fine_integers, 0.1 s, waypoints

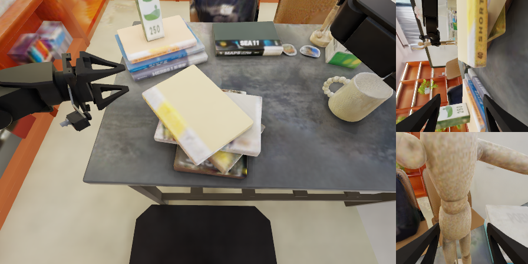R 785 -396 177, 86 -50 -11, -50 -86 2, 63. L 495 196 103, 40 -89 -21, -8 19 -98, 56. Base. Camera 216 26 387, 47 0 -88, 1 -100 0
78498,-39648,17698,20373,-5331,18153,6300,49548,19579,10300,-4682,22092,-17862,5602,0,0,0

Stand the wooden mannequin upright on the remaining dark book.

79103,-40040,17698,20337,-5352,18191,6423,49506,19564,10348,-4714,22173,-17836,5538,0,0,-13
